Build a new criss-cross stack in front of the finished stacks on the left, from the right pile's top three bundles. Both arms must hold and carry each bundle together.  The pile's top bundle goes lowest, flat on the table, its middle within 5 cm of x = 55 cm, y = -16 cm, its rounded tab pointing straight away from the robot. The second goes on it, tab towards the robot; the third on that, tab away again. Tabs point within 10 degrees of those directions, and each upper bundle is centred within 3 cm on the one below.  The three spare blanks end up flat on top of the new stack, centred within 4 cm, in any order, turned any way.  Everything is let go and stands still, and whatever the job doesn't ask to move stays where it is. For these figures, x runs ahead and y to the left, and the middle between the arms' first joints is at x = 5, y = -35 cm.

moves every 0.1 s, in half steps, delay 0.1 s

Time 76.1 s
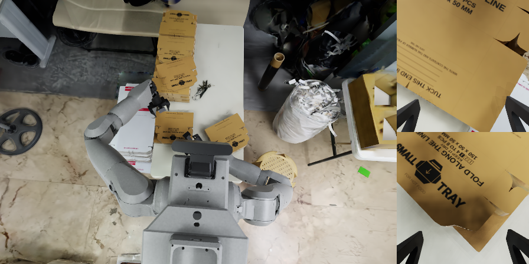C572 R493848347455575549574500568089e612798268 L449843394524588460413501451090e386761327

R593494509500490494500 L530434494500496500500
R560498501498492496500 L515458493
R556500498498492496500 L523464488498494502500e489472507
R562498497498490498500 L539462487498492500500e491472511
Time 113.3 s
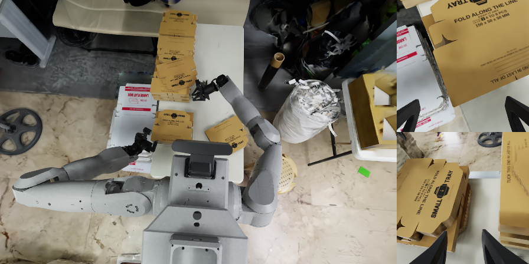C572 R496823412415548480491524597037e588777326 L434830347531574560588500453089e344726265

R528514530479532516500 L496482496504502498500
R526514530481532514500 L496482496504504500500
R524514528481530514500 L496480498506504500500e500460524
R524512528479530514500 L496480500506502498500e501470508
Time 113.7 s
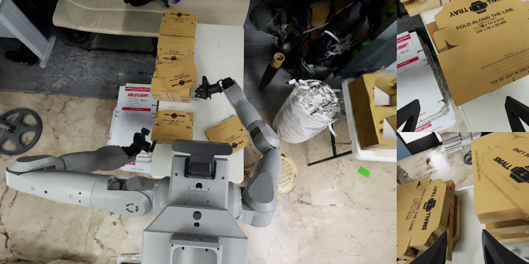C572 R500824418407536494509537593037e588781322 L433828345533572561588500452089e343715275

R524512530479532514500 L497472512510500495500
R524512528481532516500 L500464520511502493500
R520512527481530516500 L497470514510504497500
R520514525479530516500 L494478506506502500500e503470514
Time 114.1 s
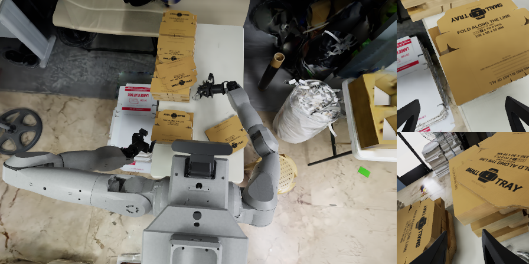C572 R505824426404526512524550583037e587786318 L432824346536568565588500452089e344710277

R518510527479530516500 L496480502506502498500e503474508
R520506527479530516500 L499476508508502495500
R518504525481528514500e480530469 L499476508508502497500
R509502511489516509500e482522479 L498484506
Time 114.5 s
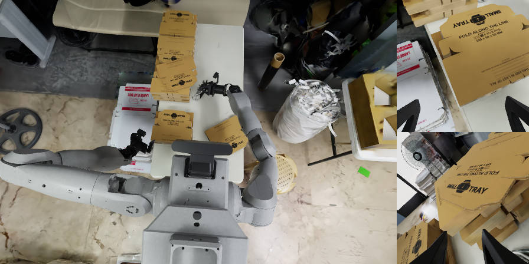C572 R510824433406518530535564569037e585790313 L431821346537564567588499452089e344705279

R503502508491514509500 L500486504504502498500
R505504510489514507500 L498488502
R509498513491516509500 L498488502504502500500
R511500511492512507500 L500486506
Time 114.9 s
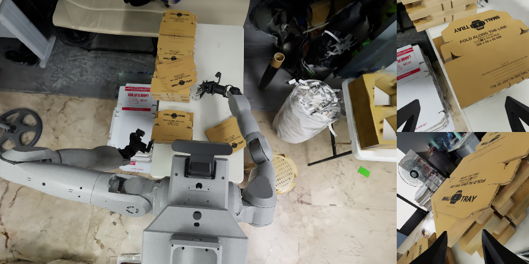C572 R510824435409516538537570561037e582793310 L430819346538563568587499451089e345703281

R511502511492512507500 L500488504504500498500
R509502511490512507500 L500490502
R507500510490512507500 L498490502502500498500
R504500506494510504500 L500490502
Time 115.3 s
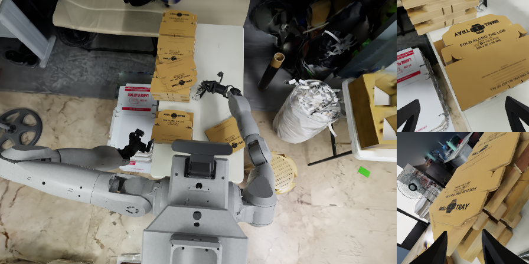C572 R512823438412514545539575553037e581795309 L430818346539561569587499452089e345701281

R504502502 L500492504
R504502500 L502494504
R504502500 L502496502
R504500502 L502496502
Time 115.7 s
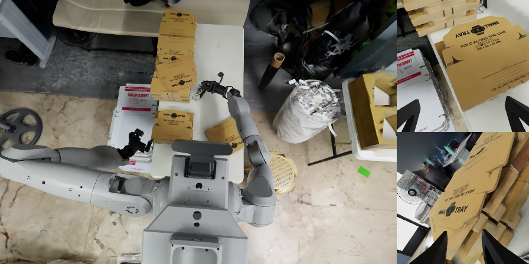C572 R512823438413513547539576552037e580796307 L430818346539561569587499451089e345700282

R506502502 L500496502
R504502502 L500496502
hold
hold
hold
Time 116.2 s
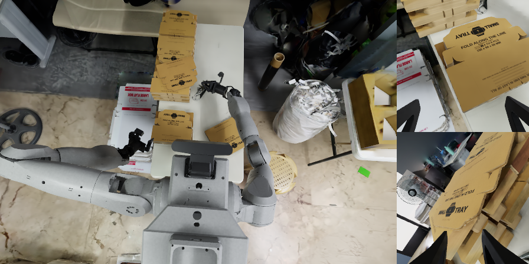C572 R512823438413513547539576552037e579796308 L430817346539561569587499451089e345700282

hold
R496502502492500507500
R492506505485502511500
R484510505477502518500
R476510504474502522500
R472510506472502524500
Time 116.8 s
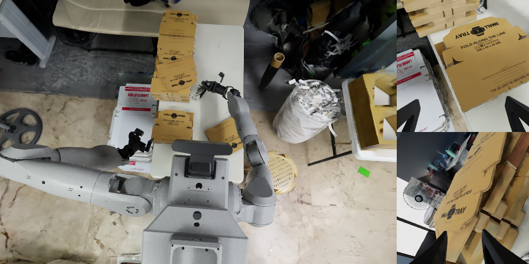C572 R511825439412510547531586540037e576796309 L430817347539561569587499451089e345700282

R474512506472504522500
R477512508472504522500
R476512506474504522500
R474514506472502522500
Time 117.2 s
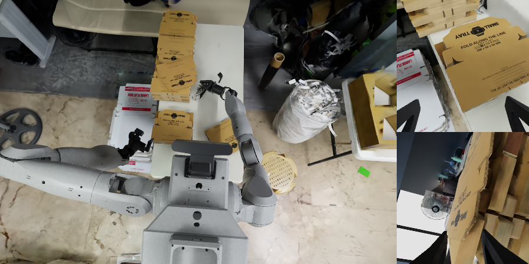C572 R508827441413505548517596521037e568797310 L430817347539561569587499451089e345700282

R474512506472502522500e473494512
R474510506474502522500e479494512
R480508506477502518500
R479500516489502511500
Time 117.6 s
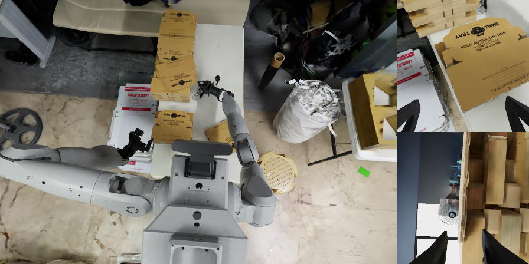C572 R505831441413502550503600502037e563796312 L430817347539561569587499451089e345700282

R467496517
R463496517
R467492517e494480525
R477492514502500500493e502484522
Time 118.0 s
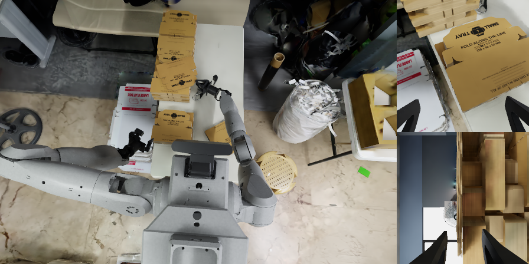C572 R499831444413500550500600500037e559794315 L430817347539561569587499451089e345700282

R489494511500500498493
R505496512500502500489
R502500506500500500492
R498500502500500500488
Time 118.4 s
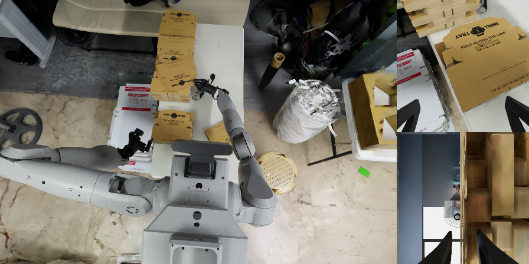C572 R497831445413500550500600500022e559792318 L430817347539561569587499451089e345700282

R498496502500500500492
hold
hold
hold
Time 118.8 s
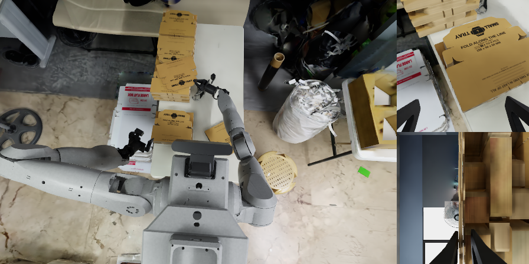C572 R497831446413500550500600500014e559792318 L430817347539561569587499451089e345700282

hold
R500500500500500500486
R500500500500500500486
R500502500500500498494
R500502500500500498495
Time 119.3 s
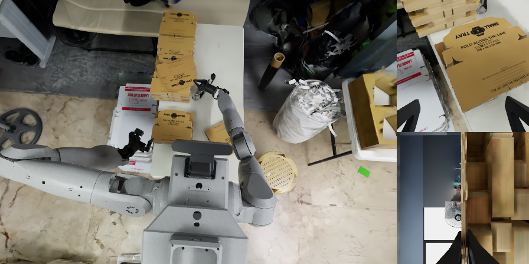C572 R497830446413500550500600500006e559791318 L430817347539561569587499451089e345700282

R500502500500500500495
hold
hold
R502492500
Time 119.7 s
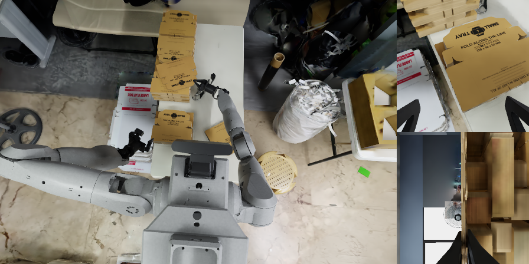C572 R497830446413500550500600500006e559792318 L430817347539561569587499451089e345700282

R502484500
R498474500e526504494
R500466500e529504492
R508482499
